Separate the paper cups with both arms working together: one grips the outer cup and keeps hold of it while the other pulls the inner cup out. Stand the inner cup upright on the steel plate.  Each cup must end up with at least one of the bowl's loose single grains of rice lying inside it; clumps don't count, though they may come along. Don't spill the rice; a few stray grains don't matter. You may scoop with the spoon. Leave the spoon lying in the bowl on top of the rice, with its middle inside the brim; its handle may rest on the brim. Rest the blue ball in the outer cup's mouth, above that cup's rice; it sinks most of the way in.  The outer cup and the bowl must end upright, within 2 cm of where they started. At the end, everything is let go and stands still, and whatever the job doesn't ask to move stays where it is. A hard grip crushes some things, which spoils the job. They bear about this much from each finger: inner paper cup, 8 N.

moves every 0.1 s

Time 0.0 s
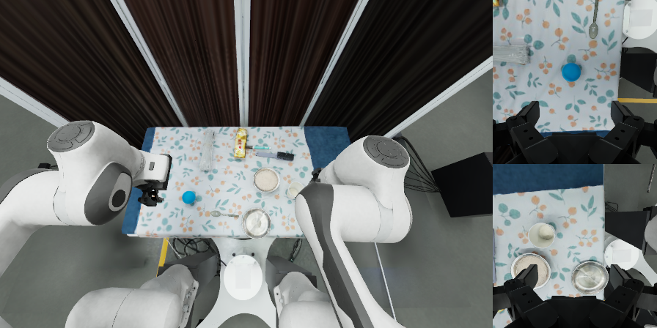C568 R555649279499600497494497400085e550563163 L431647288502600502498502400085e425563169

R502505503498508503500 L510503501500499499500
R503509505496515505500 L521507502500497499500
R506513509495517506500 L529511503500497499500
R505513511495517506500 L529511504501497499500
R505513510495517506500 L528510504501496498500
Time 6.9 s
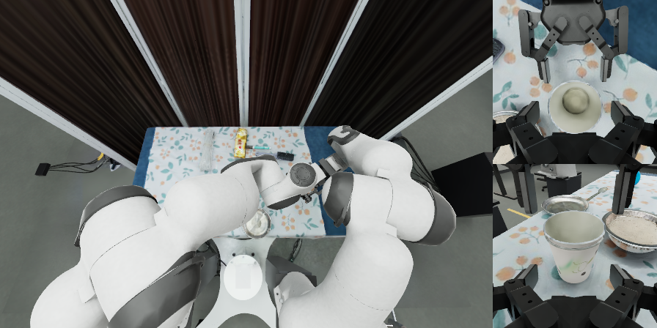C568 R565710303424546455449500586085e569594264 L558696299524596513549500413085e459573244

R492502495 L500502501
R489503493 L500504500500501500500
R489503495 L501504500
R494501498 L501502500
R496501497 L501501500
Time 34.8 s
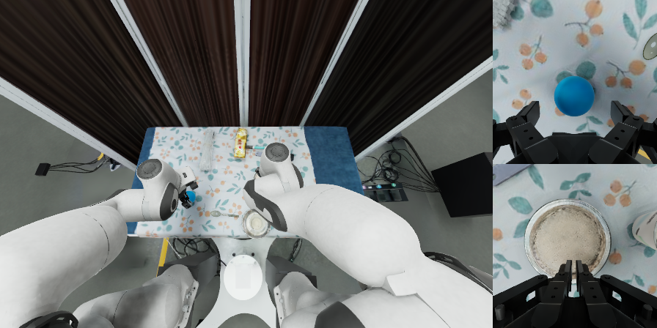C568 R525700310502600504581500442006e545560223 L432702293501600499550499413085e430556214

R532489491
R532489491499499501494
R531489491
R531490490498500501494
R531490491
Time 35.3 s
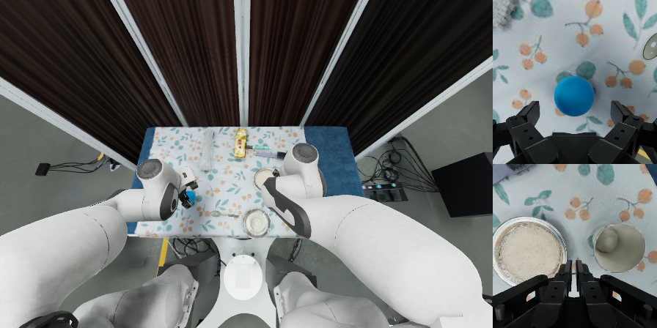C568 R543695305502600502581500442006e550557215 L432702293501600499550499413085e430556214

R530489491
R530492491
R530495490499500501494
R519498494
R508508498
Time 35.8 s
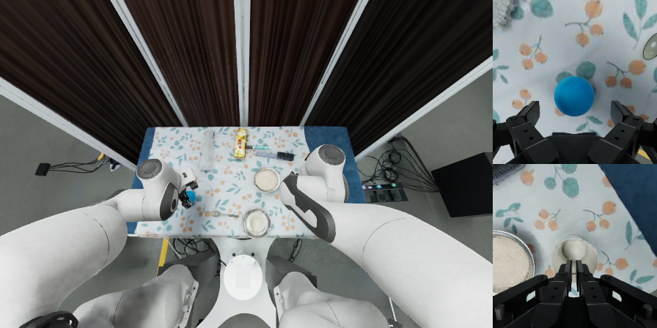C568 R558693300501600500581499441006e554556210 L432702293501600499550499413085e430556214

R501515499
R505519499
R505512500
R501507501
R499507501
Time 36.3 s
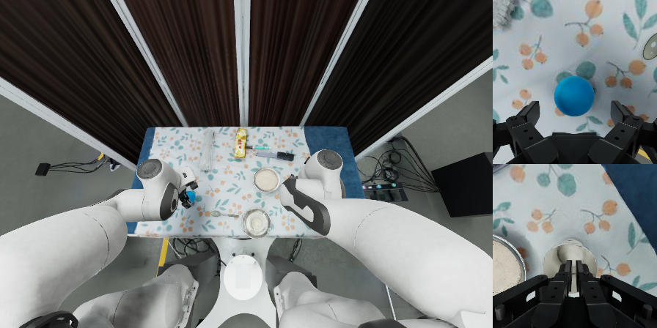C568 R560699300501600500581499441006e553557215 L432702293501600499550499413085e430556214

R499509501
R499508501
R499506501
R498506500
R498507501
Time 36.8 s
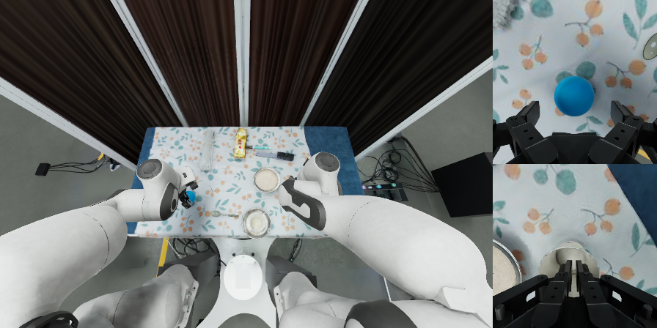C568 R560703300501600500581499441006e553558219 L432702293501600499550499413085e430556214

R498504501
hold
R499498501
hold
hold
hold
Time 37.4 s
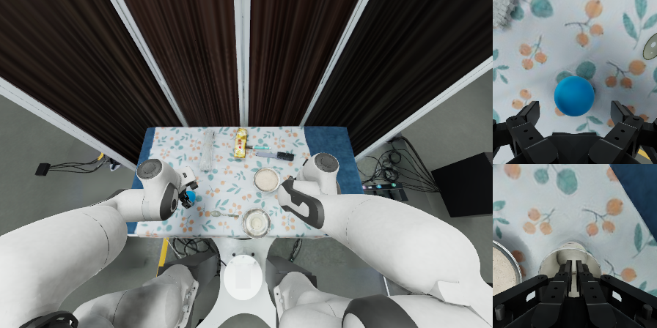C568 R559704300501600500581500441006e553559220 L432702293501600499550499413085e430556214

hold
hold
hold
R500500500500500500514
hold
R500487500
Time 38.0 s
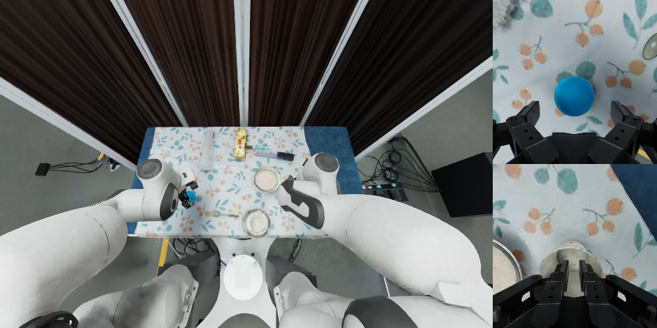C568 R559704300500600500581500441017e553558218 L432702293501600499550499413085e430556214

R500474500500500500495
R495466498500502500490
R490469495499505500493
R478485491499509500500
R471496490500511499500
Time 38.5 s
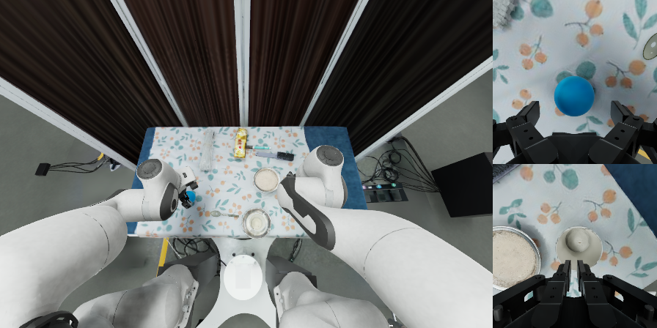C568 R553690298499600500575500434010e553556206 L432702293501600499550499413085e430556214

R467505489500511499518
R468506490500512499518
R469505490501512500516
R468505490501511500507
R468506489501511500500
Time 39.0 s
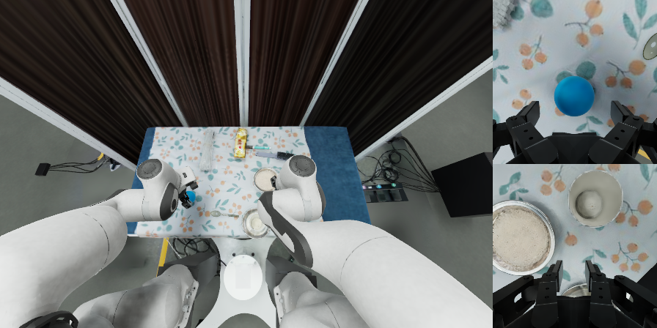C568 R536693292500600500559500419028e550556204 L432702293501600499550499413085e430556214

R468505490500512500500
R468506490500512500500
R468506490500511500500
R468507491501511500500
R468507491500512500500
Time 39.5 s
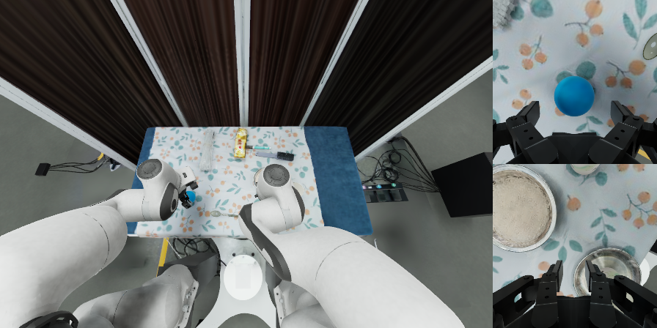C568 R519696286500600500540500408028e547556204 L432702293501600499550499413085e430556214

R468507490500512500500
R467506491500511500500
R467506491501511500500
R468506491500512500500
R468507491500512500500
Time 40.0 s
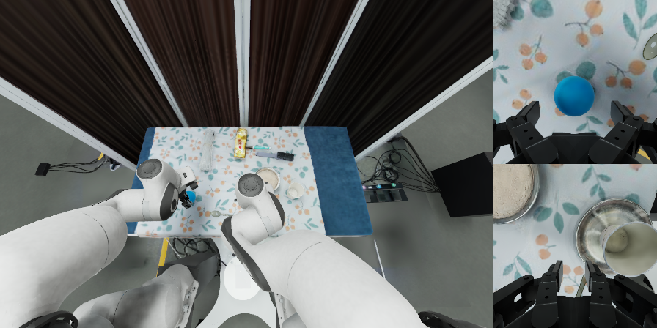C568 R502698281500600500518500402028e543556207 L432702293501600499550499413085e430556214

R467506491500511500500
R467506490500511500500
R469506491500511500500
R482505496501507500500
R485505497501505500500
